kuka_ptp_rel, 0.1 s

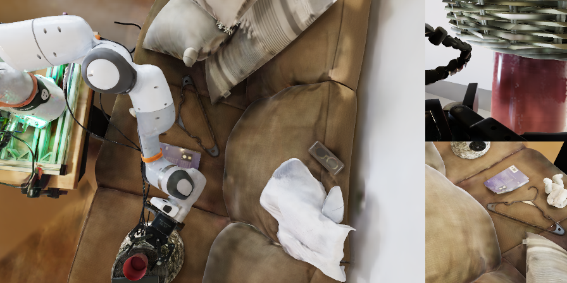R joints 20 91 -54 -92 -35 119 139, 401 -495 484, -46 -88 16, 89 -46 -2, 88. Camera 612 -225 1406, -2 15 -99, 100 10 0

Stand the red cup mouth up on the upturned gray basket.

PTP_REL {A1 0.61, A2 -0.41, A3 0.25, A4 0.10, A5 0.20, A6 -0.78, A7 -0.25}
